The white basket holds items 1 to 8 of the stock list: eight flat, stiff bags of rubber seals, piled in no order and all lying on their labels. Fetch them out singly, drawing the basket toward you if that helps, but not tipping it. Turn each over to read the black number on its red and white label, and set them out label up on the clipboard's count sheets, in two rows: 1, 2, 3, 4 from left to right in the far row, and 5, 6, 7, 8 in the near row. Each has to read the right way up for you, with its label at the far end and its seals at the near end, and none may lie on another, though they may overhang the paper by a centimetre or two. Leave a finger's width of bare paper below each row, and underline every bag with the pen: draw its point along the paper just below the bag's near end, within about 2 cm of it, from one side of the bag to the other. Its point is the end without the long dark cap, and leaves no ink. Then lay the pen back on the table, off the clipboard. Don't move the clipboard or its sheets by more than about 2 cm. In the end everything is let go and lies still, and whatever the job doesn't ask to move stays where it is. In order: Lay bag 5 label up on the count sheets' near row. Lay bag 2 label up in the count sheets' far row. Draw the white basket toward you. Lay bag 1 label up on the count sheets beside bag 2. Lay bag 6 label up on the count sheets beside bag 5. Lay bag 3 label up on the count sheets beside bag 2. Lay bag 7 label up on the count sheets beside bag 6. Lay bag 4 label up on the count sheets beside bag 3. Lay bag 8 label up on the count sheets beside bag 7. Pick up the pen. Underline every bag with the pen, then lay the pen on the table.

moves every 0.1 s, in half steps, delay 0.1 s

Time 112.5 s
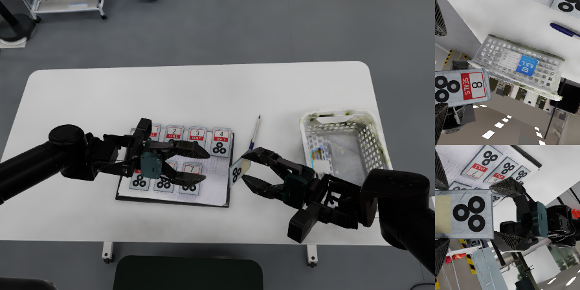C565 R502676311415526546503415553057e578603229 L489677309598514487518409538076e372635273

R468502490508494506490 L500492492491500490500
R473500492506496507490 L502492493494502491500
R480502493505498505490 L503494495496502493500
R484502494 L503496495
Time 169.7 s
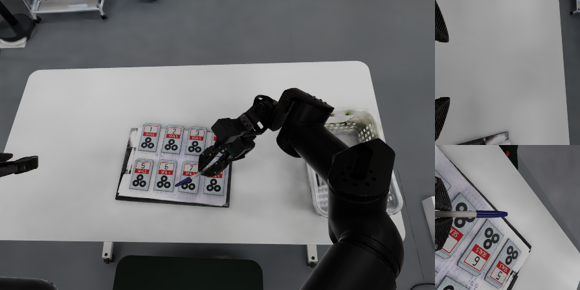C565 R482700315436569465444490582008e547617270 L371672319506582557599500489064e318593220

R571506480506480484493
R568506483507482486493
R568504483507480486493
R571506480506480484493
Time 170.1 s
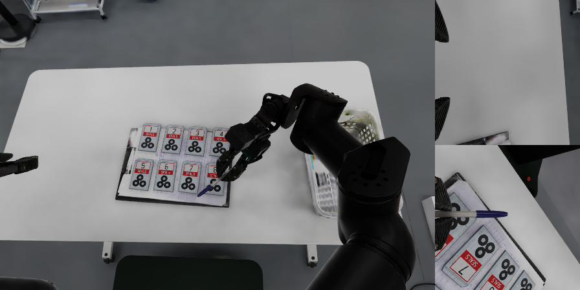C565 R495702310449576460432492573008e550615269 L371672319506582557599500489064e318593220

R566504483507482486493
R567506481507480486493
R569510480507478486493
R565512481507480486493
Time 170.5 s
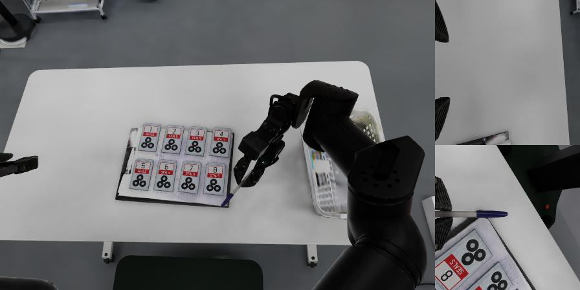C565 R508703306463583457421497562008e552613268 L371672319506582557599500489064e318593220

R554532486505486488493
R543550489504488493493
R523546492501494496493
R505532497
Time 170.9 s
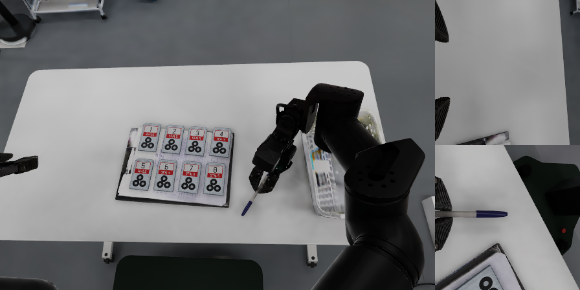C565 R517710304471586458417500555008e551614269 L371672319506582557599500489064e318593220

R498518500
R498512500
R496504501500500500523
R496502501500500500523
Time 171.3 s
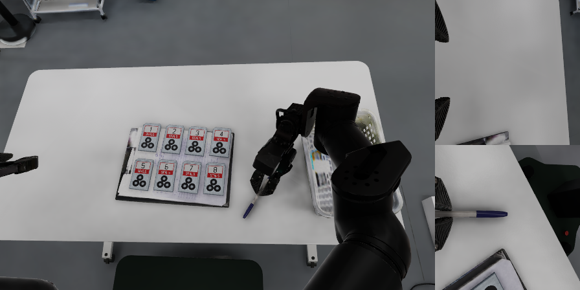C565 R518713304472586457417500555009e548617269 L371672319506582557599500489064e318593220

R496500501500500500520
R498500500500498500509
hold
hold
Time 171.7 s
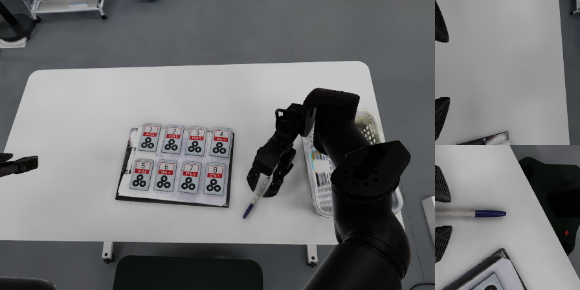C565 R517714304472586457417500555030e548617270 L371672319506582557599500489064e318593220

hold
hold
R500476498500500500514
R499452496500500500514
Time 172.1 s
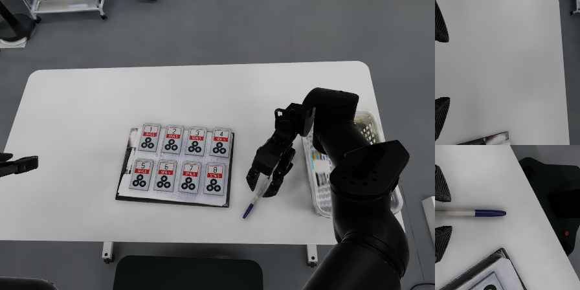C565 R517713304472586457416501555031e549616269 L371672319506582557599500489064e318593220

R501420496502500501527e560454468
R504404491502500500521e562450461
R499394494502502501515
R499394494500500502506
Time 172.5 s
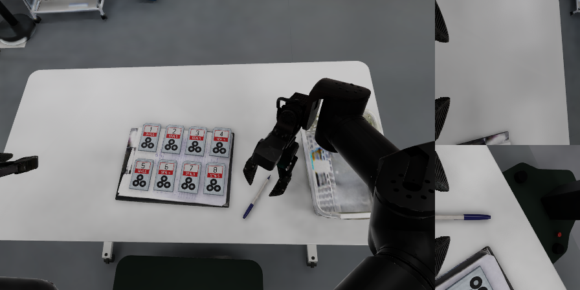C565 R517695302473586457417501555058e559607264 L371672319506582557599500489064e318593220

R499438496
R500478502
hold
hold
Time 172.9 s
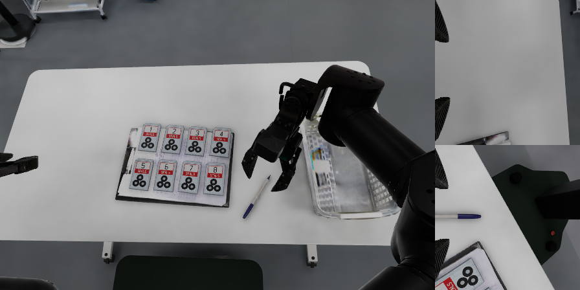C565 R517687302472586457416500555060e563603261 L371672319506582557599500489064e318593220

hold
hold
hold
hold
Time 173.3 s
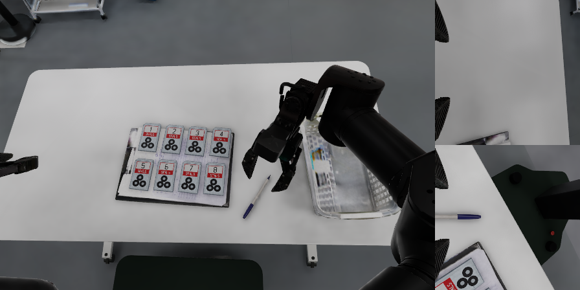C565 R517687301472586457416501555060e563603261 L371672319506582557599500489064e318593220

hold
hold
hold
hold
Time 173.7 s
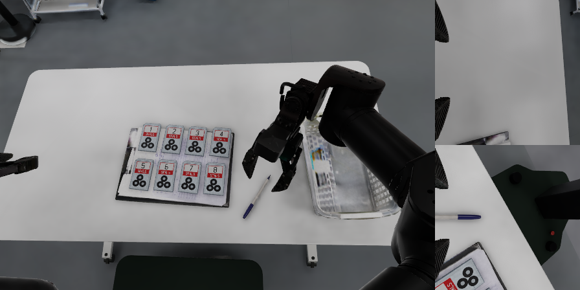C565 R517687301472586457416501555060e563602261 L371672319506582557599500489064e318593220

hold
hold
hold
hold
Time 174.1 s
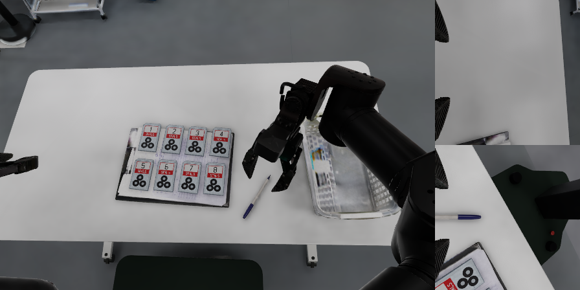C565 R517687301472586457416501555060e563602261 L371672319506582557599500489064e318593220

done
